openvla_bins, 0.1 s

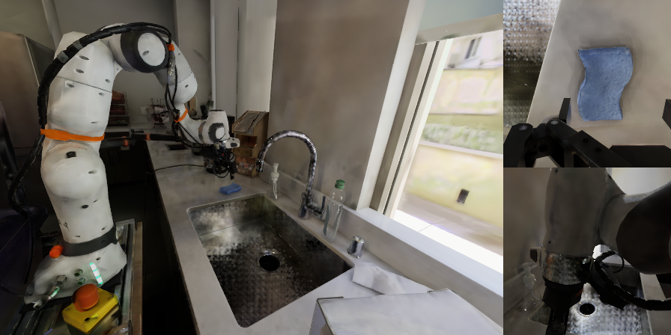R -132 49 1050, 6 88 46, -75 -26 60, 88. Camera 490, 5 -94 -33

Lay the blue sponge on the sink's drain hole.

128 128 128 128 128 128 255
